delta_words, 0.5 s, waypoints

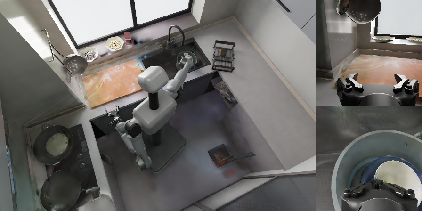R 312 1864 1385, -4 85 53, 97 -10 23, 5. L -460 1604 681, -52 24 82, 84 -3 54, 89. Camera 1776, 0 92 39, 100 0 0

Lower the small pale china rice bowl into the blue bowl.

R down 30 near 2 tipright 1 open 15
